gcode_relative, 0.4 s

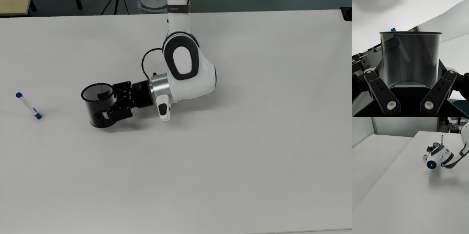R 678 -110 93, 22 -96 -18, 90 13 42, 83. Camera 1066 116 852, -43 0 -90, -3 100 2

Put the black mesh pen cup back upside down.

G91 G1 X3.2 Y57.0 Z3.2 A0.6 B-10.9 C2.0 S42.9
